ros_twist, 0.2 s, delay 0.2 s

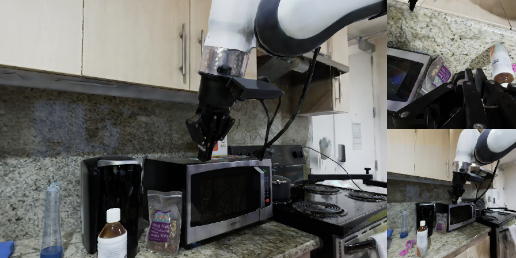R 535 86 341, 32 -23 -92, 31 94 -13, 8. Camera 323 530 371, 47 -88 5, -88 -47 0

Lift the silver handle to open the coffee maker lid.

twist: {linear: {x: 0.209, y: -0.035, z: 0.012}, angular: {x: -0.13, y: -0.65, z: -0.10}}
gripper: {position: 0.000}
